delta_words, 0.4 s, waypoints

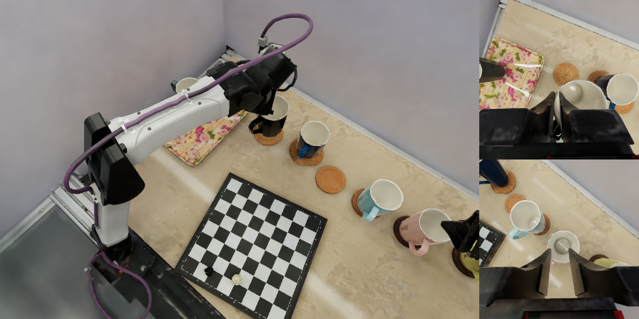R 467 574 109, -5 61 79, 100 1 6, 33. L 52 568 426, 20 72 67, 96 1 -29, 9. Camera 762, -1 91 42, 100 1 0

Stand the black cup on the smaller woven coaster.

R right 0 tipaway 0 open 1 L right 4 down 27 away 27 tipaway 1 ccw 16 close 9
